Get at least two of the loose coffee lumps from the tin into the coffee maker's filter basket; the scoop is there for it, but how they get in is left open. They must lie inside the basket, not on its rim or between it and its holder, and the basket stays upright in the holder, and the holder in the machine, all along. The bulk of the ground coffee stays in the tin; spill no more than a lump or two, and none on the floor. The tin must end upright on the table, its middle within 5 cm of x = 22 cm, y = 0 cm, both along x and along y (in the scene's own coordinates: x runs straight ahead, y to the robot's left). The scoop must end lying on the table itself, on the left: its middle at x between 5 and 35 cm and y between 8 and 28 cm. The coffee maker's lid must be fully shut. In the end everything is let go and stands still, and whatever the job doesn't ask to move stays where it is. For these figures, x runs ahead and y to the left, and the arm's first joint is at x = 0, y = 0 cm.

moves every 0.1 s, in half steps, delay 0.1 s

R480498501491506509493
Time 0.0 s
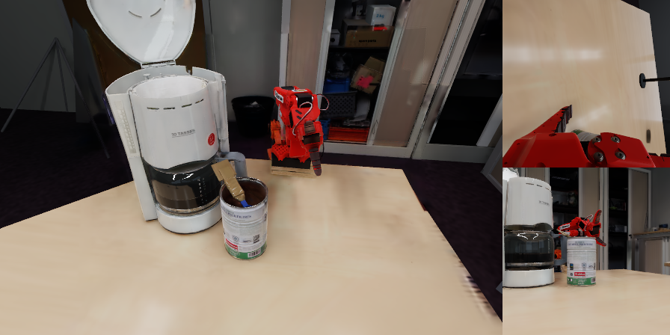C535 R530581360513561422525574562114

R460492500485510518493
R446492502490516526487
R444492502496516527490
R444492502496516529486
R446492502496516529491
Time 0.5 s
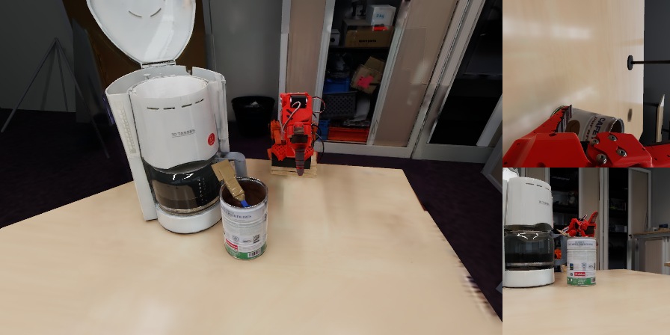C535 R519580360492557418514582556098

R446490502494516529487
R446488502492516529491
R446490502492516529487
R448492504490516532491
R448492504491516534488
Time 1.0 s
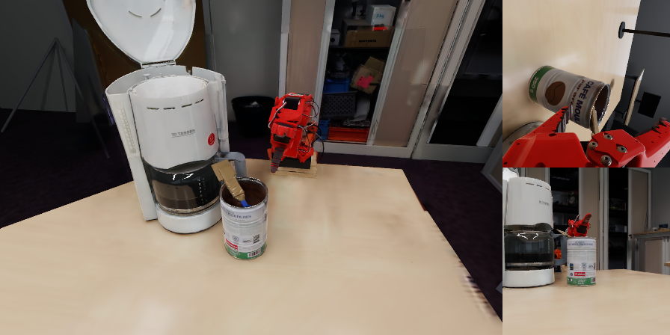C535 R506578360468547418498586550080

R448492504487516538492
R468496505491510524488
R488498504497504508491
R494496503497502505494
R494496503
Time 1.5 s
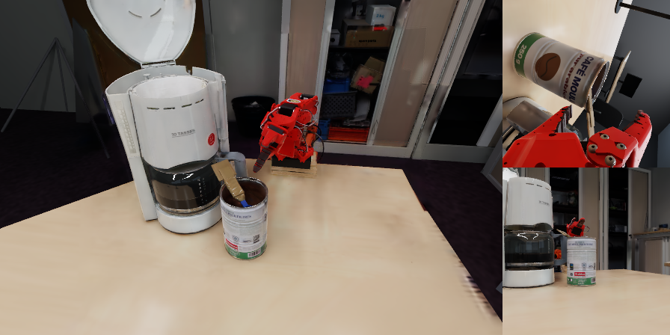C535 R500578360457538418488587547066

R494496503
R496496501
hold
hold
hold
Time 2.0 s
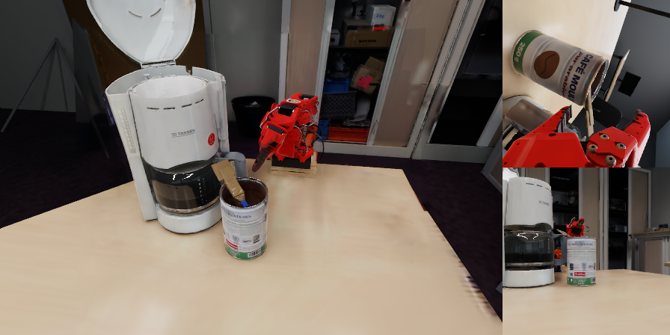C535 R499577360456537418487588546065

hold
hold
R497492494506504487489
R492484487510506474489
R491478481513510468492
R491482481515510465500
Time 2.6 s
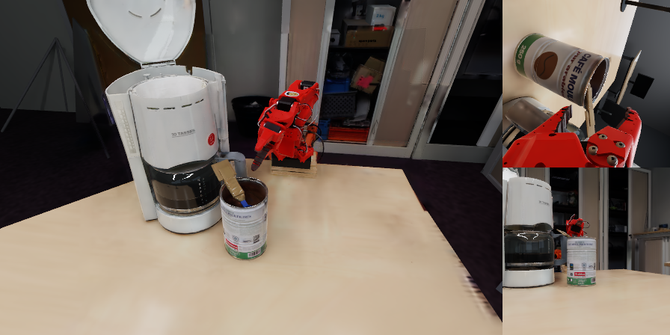C535 R498575358458548423500585552055

R493484481515510467489
R493486481517512467490
R493492481517514467493
R493498481518514469500
R495504481518514469492
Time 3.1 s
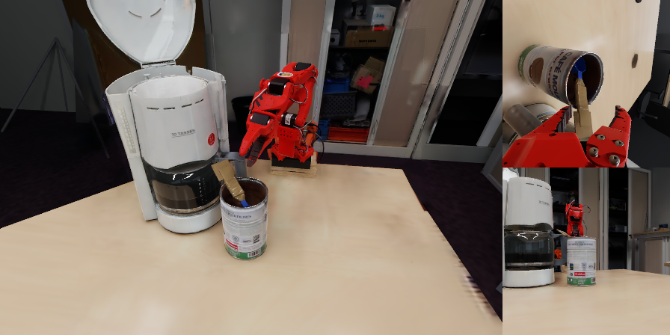C535 R495572354466570437531572563046

R495506479518516469492
R495510479520516471494
R497514478520516473500
R500510486512508484500
R502508488510508486494
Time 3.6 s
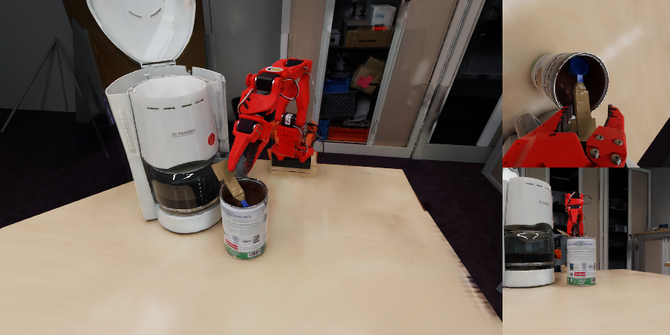C535 R493574350475584452554553566039

R504510487512510484494
R502512486512510484495
R503508492509506491500
R503508492511506490500
R503508490512510486500
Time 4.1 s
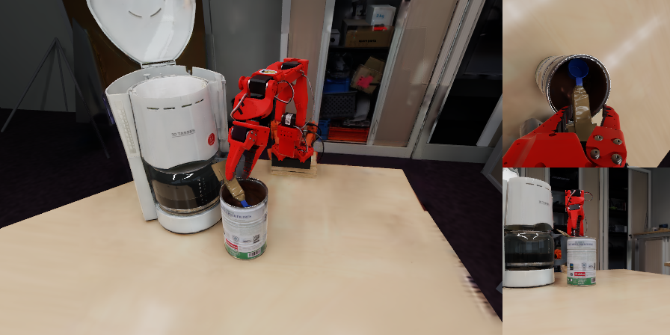C535 R492576348481590462564541565033

R502512488512510486500
R503508490509506491500
R505504493505502495500
R506502497
R506502499
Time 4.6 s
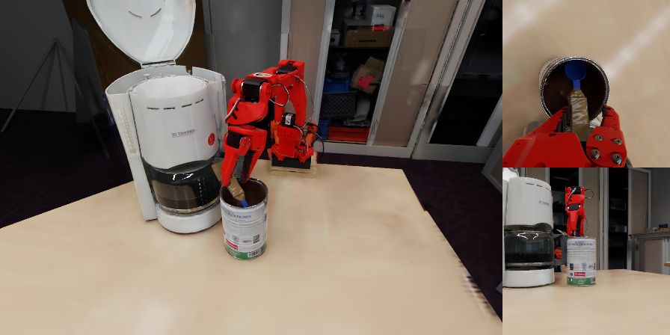C535 R491577347484593468570534563033

R508502497
R508502497
R504502499
hold
hold
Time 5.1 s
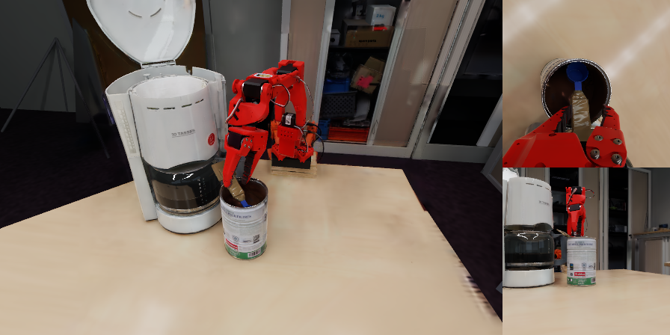C535 R492578346485594468570533564033

R504510499507500495500
R504520499517498491500
R504526497517498491500
R502522498513498494500
R502518500511498494500
R502512498510498497500
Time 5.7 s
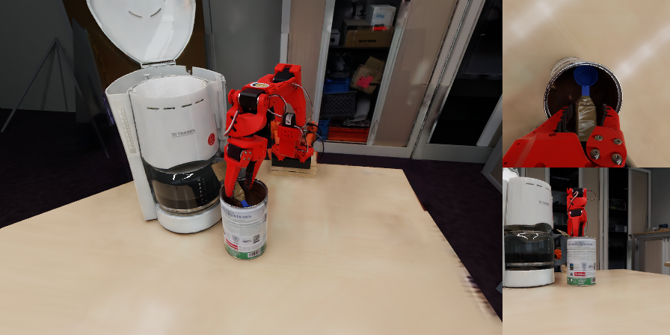C535 R493583346492598481571519567033

R500512498508498497500
R500512500506500497500
R500514500
R498510500504500499500
R500506500
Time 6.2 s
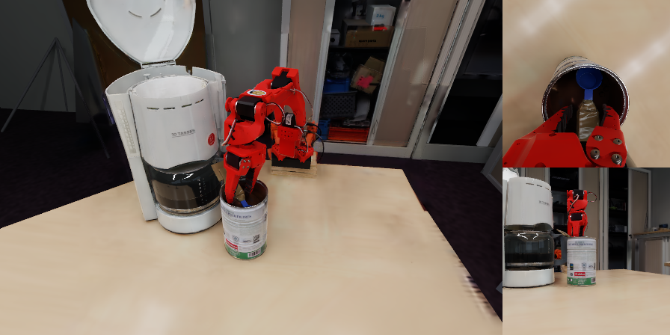C535 R493586346494599486572514568033

hold
hold
hold
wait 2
R498498498498500500487
R497498496500500500487
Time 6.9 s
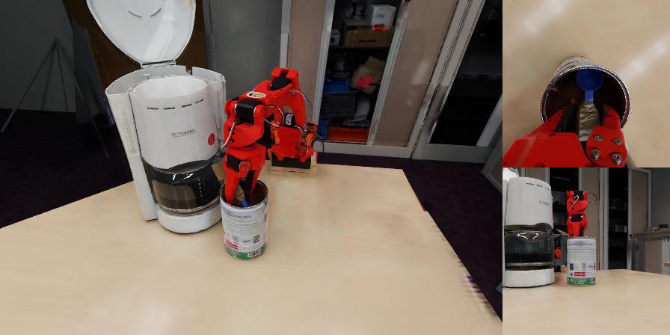C535 R493586346494599486572514569029

R495498497500500500480
R496502499502500500487
R498502500500500500489
R498500500500500500489
R496474501490502503489
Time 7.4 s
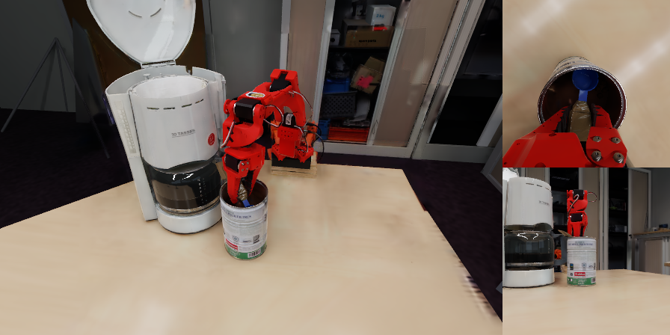C535 R492586345494599486572514568021

R496452501483504509490
R494438501471508512490
R492436503466514513490
R494444503467516511490
R494448503469514509490
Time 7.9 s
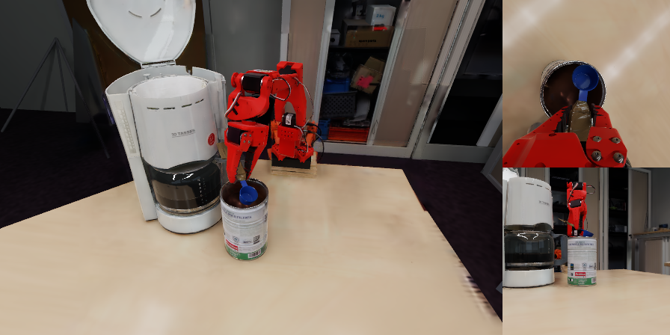C535 R492572345483592465573535558021

R496472501482508505490
R496492503494504501490
R496500501
R496500501
R496498501
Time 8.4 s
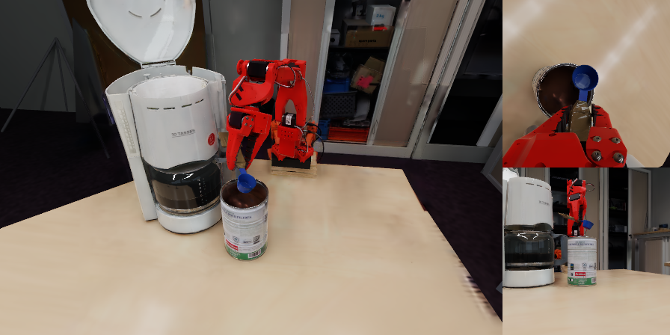C535 R492568345480589459574541553021

R496500501
R496500501
hold
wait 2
R522500499495500497490
R546502497491498495490
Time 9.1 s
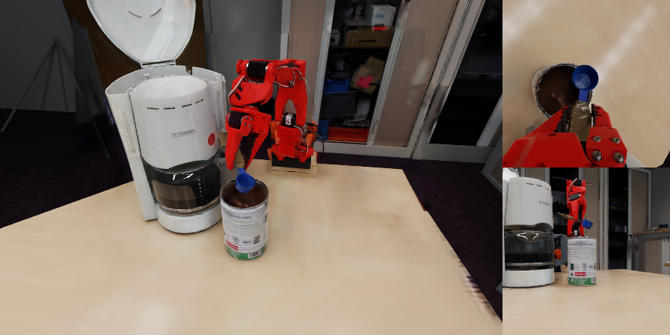C535 R492568346480588458576541550021

R570504494491490493490
R576506495491488491490
R578504495488488490490
R548502497493492493490
R548502497495492493490
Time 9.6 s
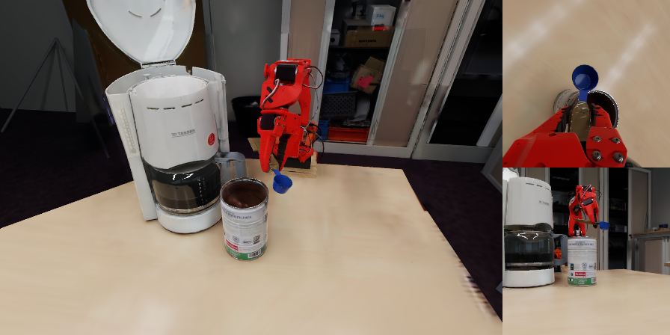C535 R508569345489585449576540551021

R568504494492490489490
R580506494492486487490
R548504497495490493490
R548506499495490493490
R567514500494488487490
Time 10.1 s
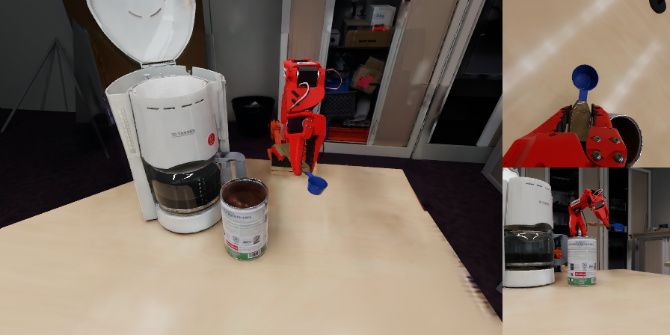C535 R521570343500582443577536553021

R579518501494486485490
R547512501497490490490
R543522506499492492490
R554536508498492486490
R564544511498488486490
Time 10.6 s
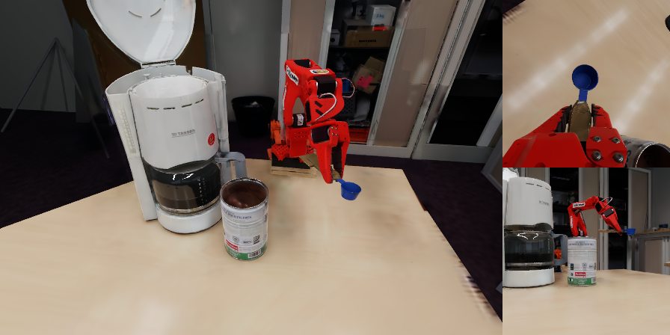C535 R536576344514579440577529557021

R539526506499492492490
R532536511501494494490
R537554515501494490490
R539568521503492490490
R526540512501494494490
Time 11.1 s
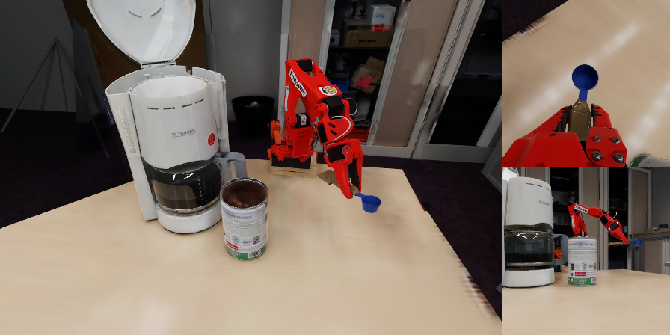C535 R545586346525575438578523559021

R522544515503494495490
R531556516501494492490
R530570524505492491490
R519544517503496495490
R514540514506496497490
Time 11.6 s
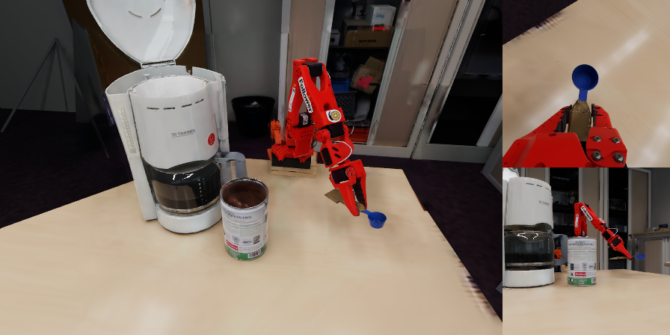C535 R550599349531574440577517561021

R516540510
R514542512504496497490
R514532510
R511526506502496498490
R509522505
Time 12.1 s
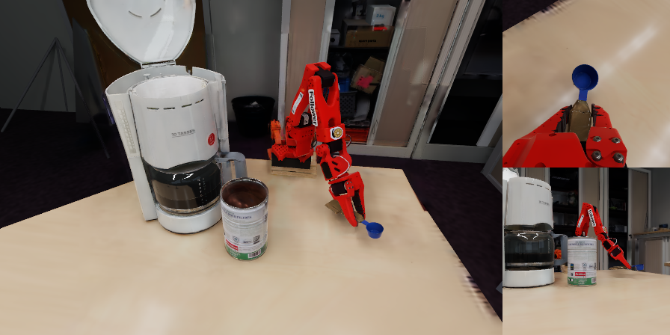C535 R552607351533574441578514562021

R507518503
R507514503
R507514503
R506514501
R506516501500498500490
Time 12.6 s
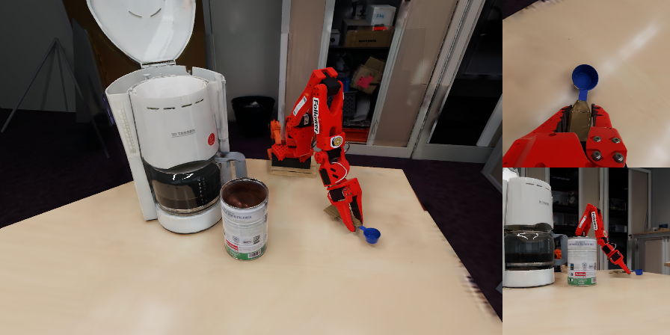C535 R552611351533574442578514562021

R506508501
R507504503
R506500501
R507500503
R507500503
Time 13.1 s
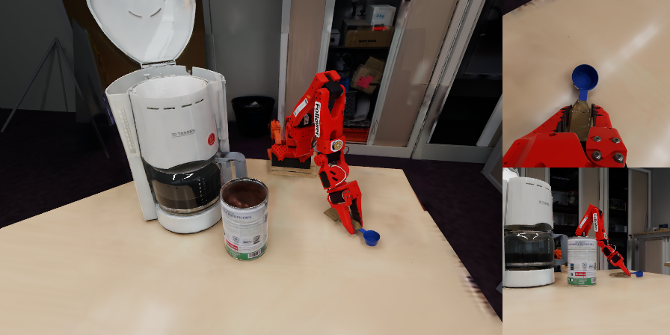C535 R552612351533574441578514561021

R507500503
hold
hold
hold
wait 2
R502500502500500500514
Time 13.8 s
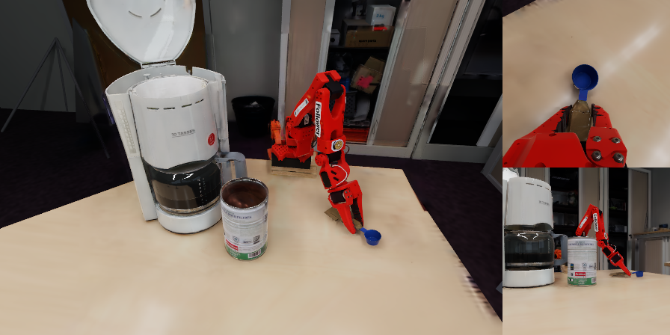C535 R553612351534574442577514563021

R505498503500498500513
R505476503504498501509
R503456504508500503500
R489430496510512501500
R471422494516524500500
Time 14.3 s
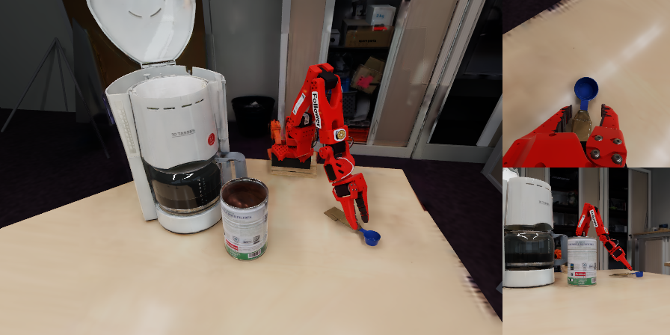C535 R554604351533577446577511563032

R458422486514532498500
R453426483512536496500
R453428481512536496500
R453428481512536496500
R451434483512536496500
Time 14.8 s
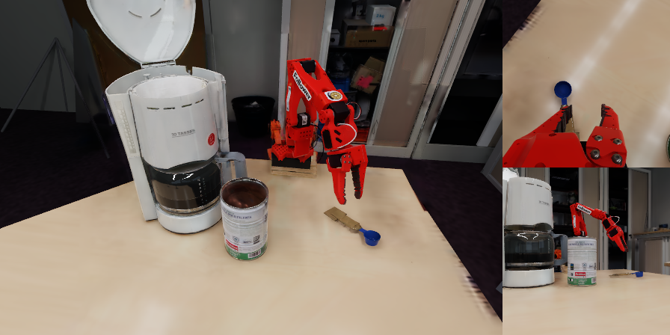C535 R543586349519585451592502539032

R450438487509536495500
R446450492509538495500
R443462494510538497500
R437476499510538497500
R436484501510538497500
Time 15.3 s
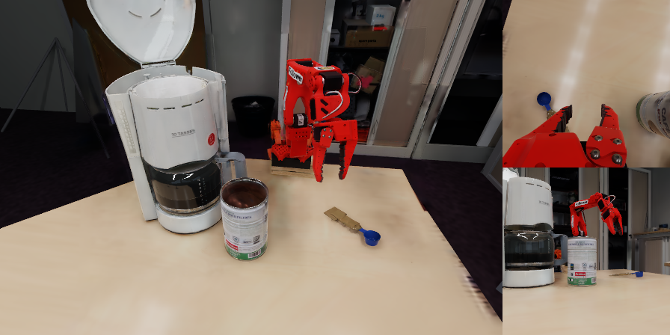C535 R530574346507588453600496508032

R434494508510538497493
R435500510510538497493
R433506512510538497495
R433506512506538497500
R433508514507540495500
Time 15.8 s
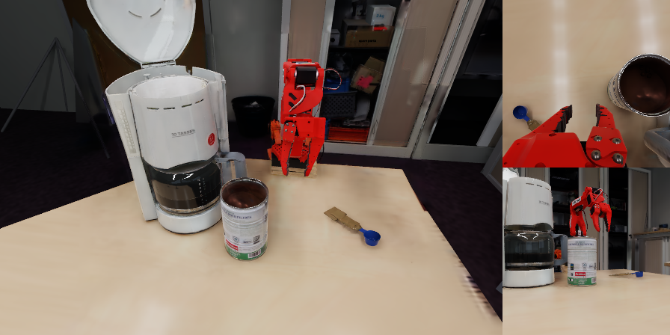C535 R514574348496591459597493475026

R433508512507540495500
R433508512507538495500
R433510514507538495500
R459506510506524497500
R465504509504520497500
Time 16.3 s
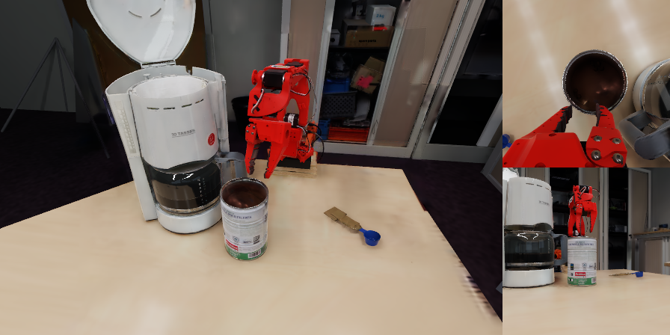C535 R499575350488593466585492448026

R461504510504522497500
R461506512503522495500
R469506509504516497500
R475506508504514497500
R477504507504514497500
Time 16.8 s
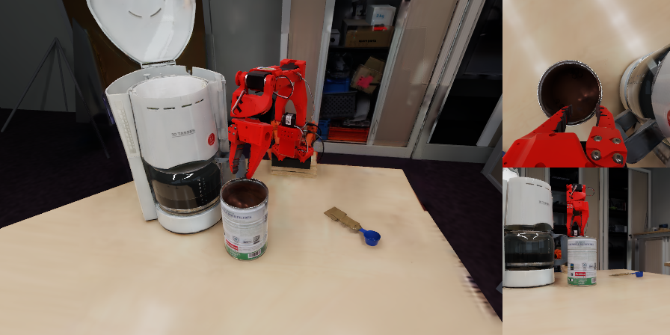C535 R492576351485594469577491436026

R481502507504512497500
R481504509502510498500
R481504507502510498500
R481502507502510498500
R485502506502510498500
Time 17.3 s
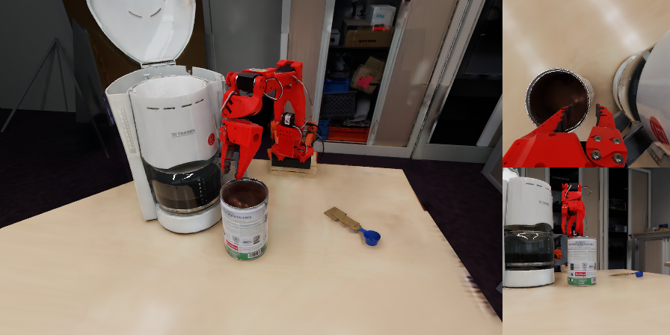C535 R488576352484595471572491431026

R491502507502506498500
R493502505
R495502505
R495502505
R495502505
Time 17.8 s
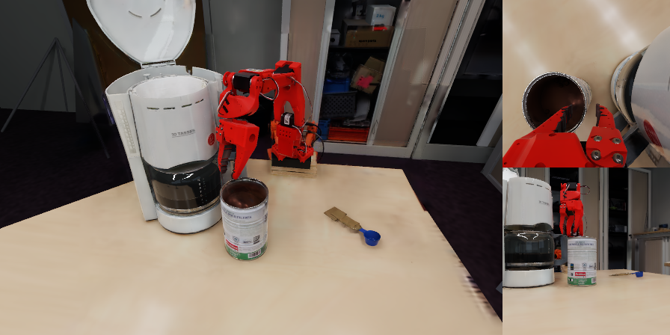C535 R487576352484595472571491430026

R497502507
R499502504
hold
hold
hold
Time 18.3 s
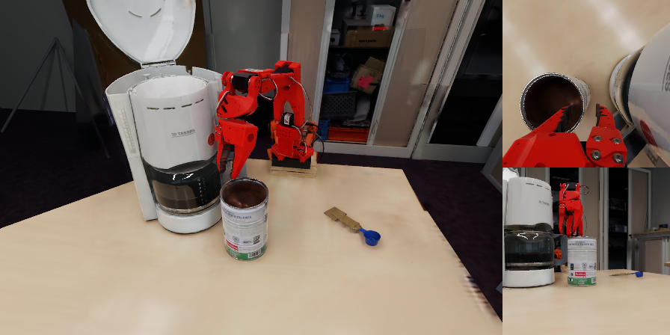C535 R487576352484595472570491429026

hold
R502518500507500495500
R502534500517498489500
R502544502520500487500
R498538502517502489500
R497522507509502495482
R495506507504504497482
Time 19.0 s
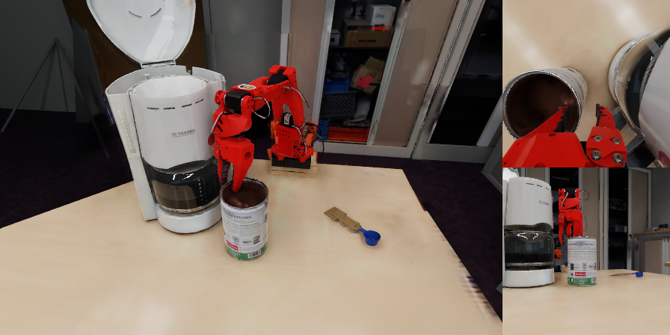C535 R487585353492599486569495427020

R494498503500502500481
R498498502500502500492
R506480499496496503500
R510466501495494505500
R531468502495482505500
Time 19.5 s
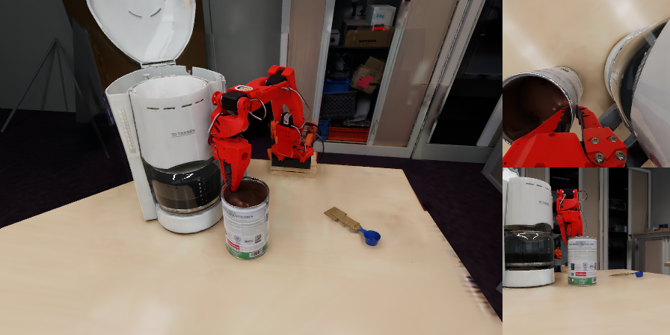C535 R487585356495599490567496426004

R546470497491470507498
R556482496491462507498
R548486497493466507498
R531486493493478505498
R525490490491482505498
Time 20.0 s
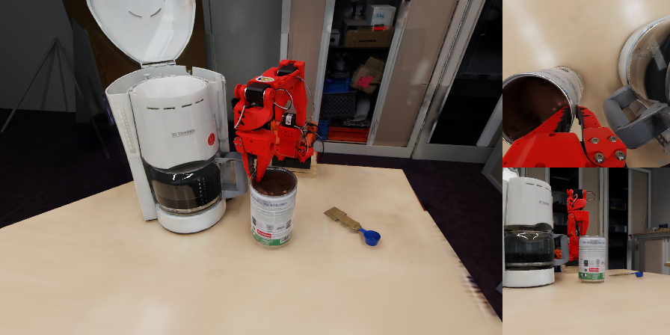C535 R498583358497599490583497444004

R523494493491480505498
R525496494493480505498
R519492491491484505498
R511490490490490503498
R506494489490492503498
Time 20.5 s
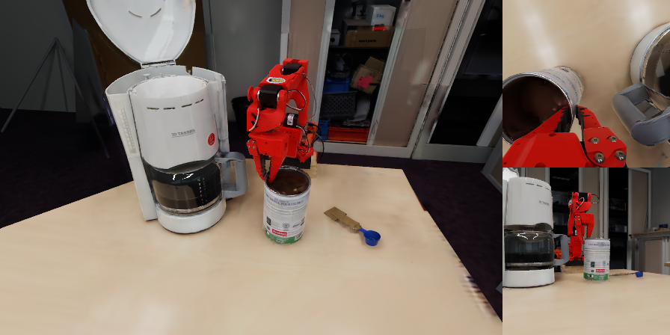C535 R503584359497599490588498453004

R504500489492494503498
R504504489492494503498
R507506491494494503498
R507506493496494501498
R505502495498494500498
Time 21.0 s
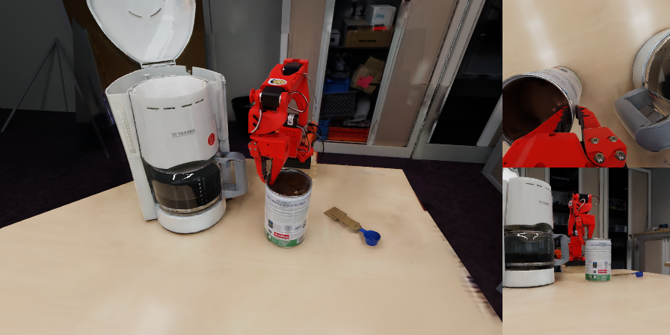C535 R503585357496599486589497454003

R505498493498494500498
R505498493496494503498
R505498495
R505498495
R503498495
hold
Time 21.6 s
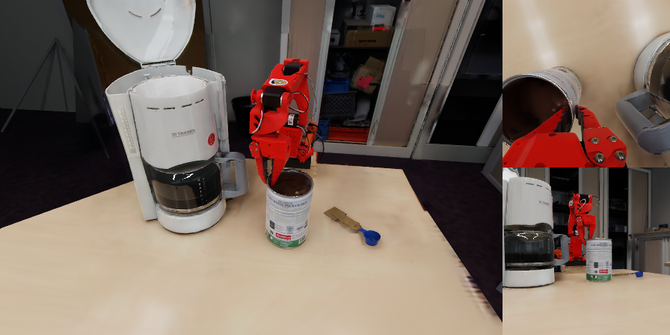C535 R504585357496599485590497456003

hold
R502500498500498500523
R504500497500498500523
R508480497492496503518
R509460495485496506505
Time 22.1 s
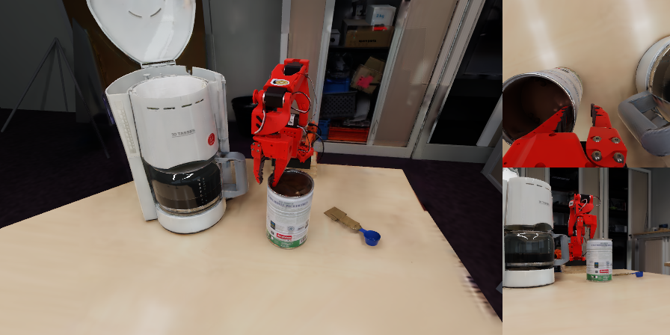C535 R505584356495598482591497458024

R515456492477490507500
R519464491475484510500
R523484489479478509500
R523504489489478506500
R521508493495482505500
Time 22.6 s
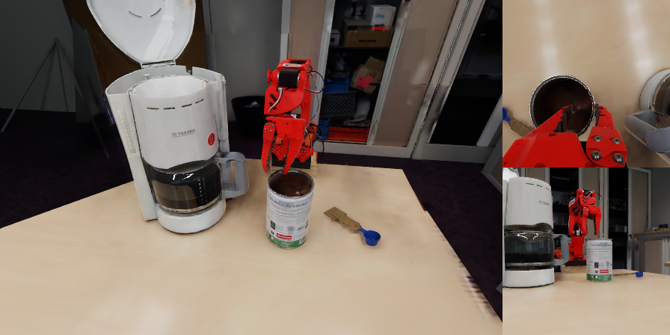C535 R510576352493592461596497474025

R514506496496490503500
R510506497496492503500
R510506497496492503500
R512506496496490503500
R512506496496490503500
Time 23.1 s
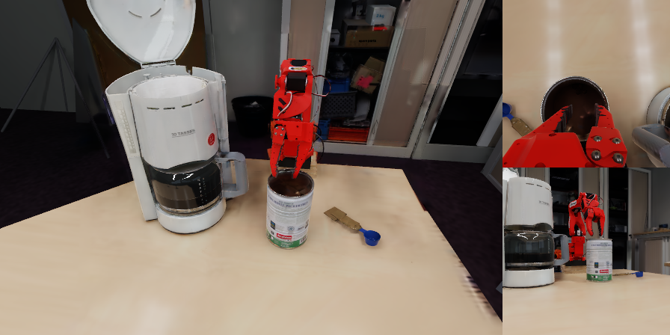C535 R513577351494589455599498484025

R512506496496490503500
R506504499500494502500
R502504502
hold
hold
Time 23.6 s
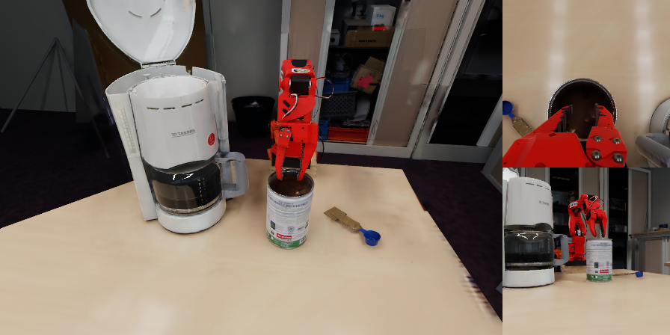C535 R515577350495588453599499489025

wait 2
R495520497510500501500
R493538491516500500500
R490544487518500499500
R490540487516498500500
R490532487512500500500
R490526489510502499500
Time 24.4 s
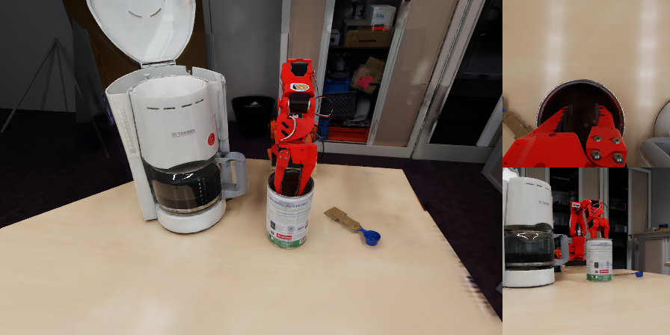C535 R514587348497594467600500492025

R491518491506502499500
R491514495
R493514497
R493516497
R493516497502502500500
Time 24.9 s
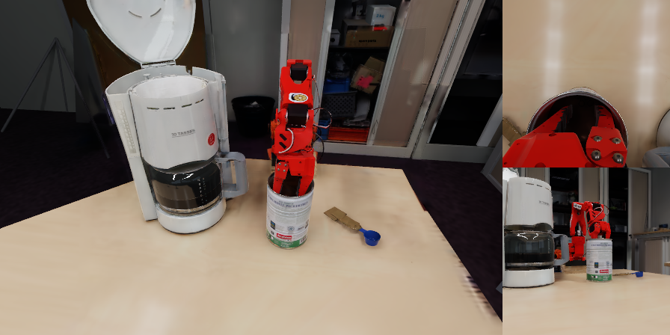C535 R514591346497595468600501492025

R494518499
R494512499
R494508503
R494506503
R494504503
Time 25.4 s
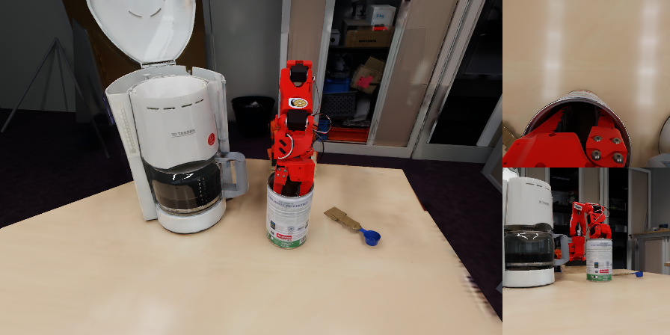C535 R514592345497595468600501492025

R494506503
R494504503
R494504503
R497504505
R496504503
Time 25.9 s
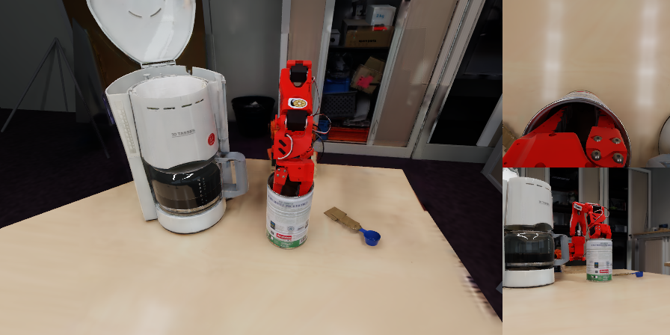C535 R513592345497594467600501492025

R498504502
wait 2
R500498502
R500494502
R498494500500502500487
R496496501500502500487
R500496498500500500486
